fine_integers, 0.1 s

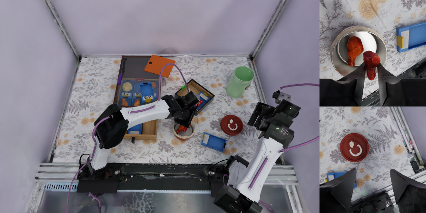R 175 -410 216, 63 -29 -72, -42 -91 0, 64. L 219 -113 93, 22 -41 -88, -50 -83 26, 22. Camera -174 -3 966, 49 3 -87, 1 -100 -2
17522,-40956,21597,27023,-5973,11017,6378,21889,-11292,9338,26632,-6623,4534,2194

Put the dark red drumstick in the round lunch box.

17523,-40955,21597,27030,-5968,11019,6420,21619,-12038,9739,26262,-6591,4485,1665
